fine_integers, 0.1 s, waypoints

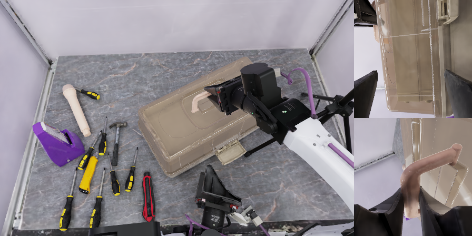R 409 -65 252, 73 33 -59, -54 -25 -80, 19. L 197 -47 152, 96 -27 1, 4 9 -99, 87. Camera 28 37 842, 45 0 -89, -3 -100 -1
40863,-6463,25237,-19241,12282,-6277,1938,19747,-4708,15182,-9762,14273,-13417,8670

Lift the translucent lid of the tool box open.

41615,-6119,27801,-18395,11822,-6689,0,19933,-3968,17369,-10121,13978,-13871,8702
